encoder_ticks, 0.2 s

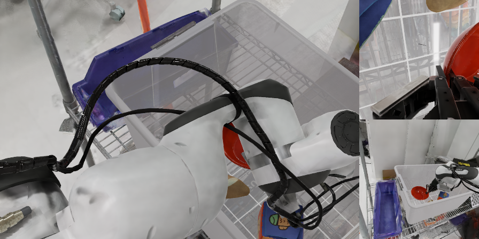R joints -11 73 9 -51 15 127 -14, 799 -18 45, 11 35 -93, 5 93 35, 7. Camera 357 -255 907, 34 44 -83, 79 -61 0
1918,2880,2155,1467,2218,3490,1894,7

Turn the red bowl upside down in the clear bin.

1906,2835,2158,1442,2237,3438,1964,0
